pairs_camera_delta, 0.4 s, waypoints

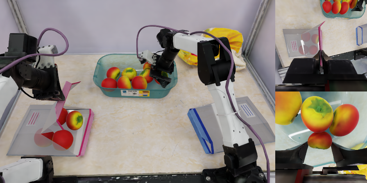R 123 -63 1097, -29 55 79, 16 -78 60, 86. L -246 15 746, 24 12 96, 97 -12 -23, 4. Camera 750, 0 -72 -69

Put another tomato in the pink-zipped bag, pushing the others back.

R: position x=-9 y=-4 z=+3 rotation rx=+1.6 ry=-0.4 rz=+0.4 grip=+1 | L: rotation rx=-0.1 ry=+0.0 rz=-0.1 grip=-4
